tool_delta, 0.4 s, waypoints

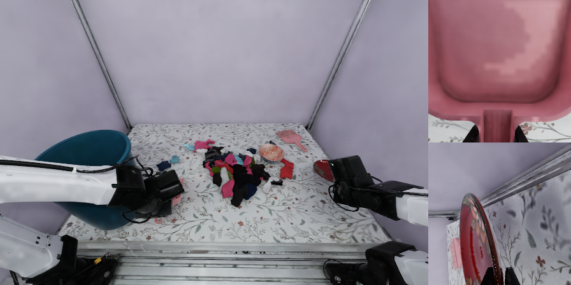R 457 482 335, 54 59 60, -12 76 -64, 7. L -189 523 270, -5 93 35, 99 1 11, 25. Camera 579, -1 64 77, 100 1 0

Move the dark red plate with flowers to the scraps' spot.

R497542524499500499493 L487508510499500501475
